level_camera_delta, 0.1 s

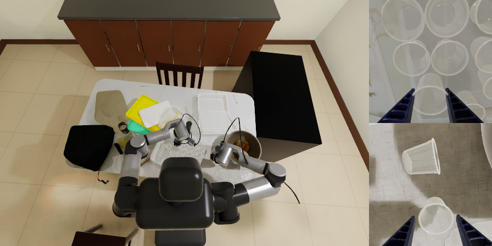R 264 1218 251, 4 99 14, 97 0 -24, 53. L -14 1209 388, 0 100 0, -45 0 -89, 40. Camera 1271, 2 91 41, 100 -2 0

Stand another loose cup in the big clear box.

R500514499500500500495 L499517500500500500498
